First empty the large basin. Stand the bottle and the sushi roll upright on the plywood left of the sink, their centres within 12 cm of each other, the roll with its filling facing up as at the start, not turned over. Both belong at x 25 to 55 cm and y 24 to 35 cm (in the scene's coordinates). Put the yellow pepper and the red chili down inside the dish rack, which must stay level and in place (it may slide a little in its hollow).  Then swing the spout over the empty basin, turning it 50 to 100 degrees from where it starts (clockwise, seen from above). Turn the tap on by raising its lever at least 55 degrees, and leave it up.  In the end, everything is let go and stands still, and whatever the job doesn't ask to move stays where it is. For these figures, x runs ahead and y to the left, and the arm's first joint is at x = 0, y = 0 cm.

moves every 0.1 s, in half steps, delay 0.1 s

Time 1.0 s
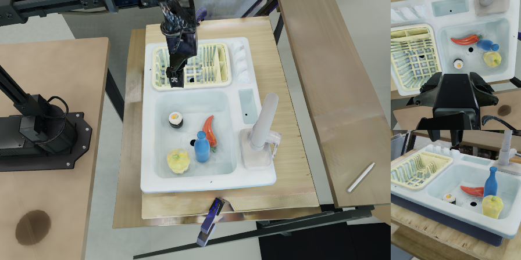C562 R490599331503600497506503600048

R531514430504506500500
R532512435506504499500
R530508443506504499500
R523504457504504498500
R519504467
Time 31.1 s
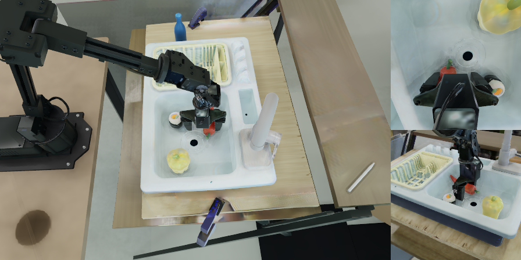C562 R500639326503600499600497499055

R497504501
R498510499
R498510499500500500494
R498508499500500500494
R500504500500500500489
R500504500500500500489
R498504499500500500489
R497506501500500500489
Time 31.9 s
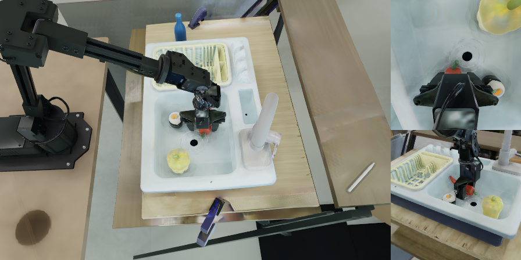C562 R500639326502600499600498499040

R500502500500500500489
R500502500500500500489
R500502500500500500489
R502500501500500500489
R500500500500500500489
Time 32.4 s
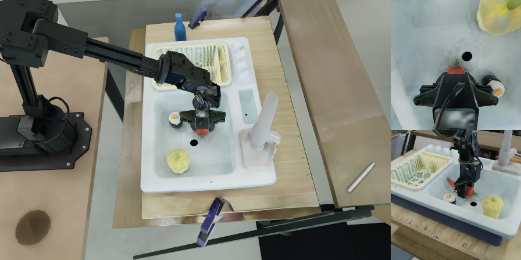C562 R500639326502600499600498499025

R500500500500500500489
R500500500500500500494
R501500498500500500494
R501492498500500500494
R502482497500500500504
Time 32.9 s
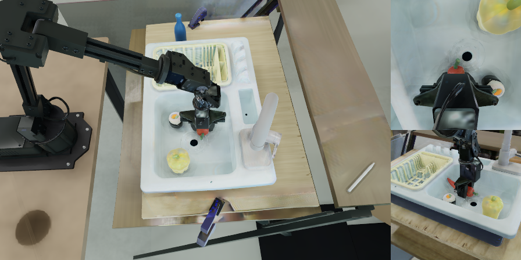C562 R500639326502600499600498499024

R502478494
R503474492
R500480496
R501486498
R500488500
R501488498
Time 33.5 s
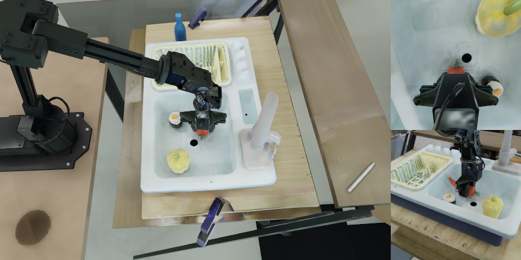C562 R500638325501600499600499497024

R503488499
R503488499
R500494500
R500496500
hold
hold
